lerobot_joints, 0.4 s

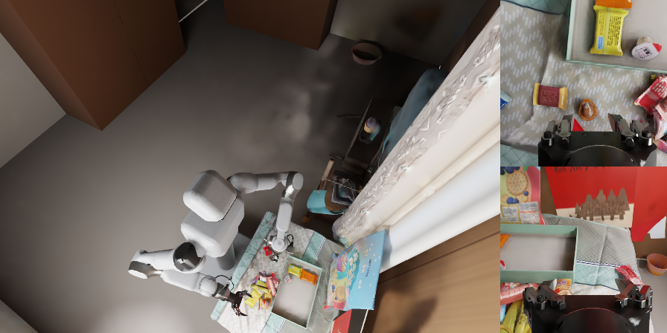R joints -113 72 28 123 11 -14 5, 302 -214 163, 81 10 -57, 13 -99 1, 88. L joints 4 -48 71 -107 -142 2 -67, 301 123 82, 1 0 -100, 22 -98 1, 51. Camera 367 -347 1858, -25 47 -84, 88 47 0
{"right_j1.pos": -113.4, "right_j2.pos": 72.3, "right_j3.pos": 28.1, "right_j4.pos": 122.8, "right_j5.pos": 11.3, "right_j6.pos": -14.2, "right_j7.pos": 4.5, "right_grip.pos": 100, "left_j1.pos": 4.4, "left_j2.pos": -47.7, "left_j3.pos": 70.7, "left_j4.pos": -107.4, "left_j5.pos": -142.0, "left_j6.pos": 2.4, "left_j7.pos": -67.0, "left_grip.pos": 58}

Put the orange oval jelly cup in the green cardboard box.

{"right_j1.pos": -113.4, "right_j2.pos": 72.3, "right_j3.pos": 28.1, "right_j4.pos": 122.8, "right_j5.pos": 11.3, "right_j6.pos": -14.2, "right_j7.pos": 4.5, "right_grip.pos": 100, "left_j1.pos": 7.8, "left_j2.pos": -49.0, "left_j3.pos": 72.0, "left_j4.pos": -103.2, "left_j5.pos": -139.7, "left_j6.pos": 1.8, "left_j7.pos": -63.4, "left_grip.pos": 58}
